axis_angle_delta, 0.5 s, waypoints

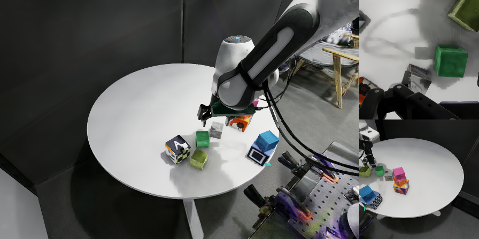R 527 53 138, 3 1 -100, 55 83 2, 88. Camera 218 488 676, 55 -45 -70, -62 -78 1

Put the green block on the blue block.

position: 3.4 1.8 -5.0; rotation: -0.12 0.34 -0.94 4.2; gripper: 8.8
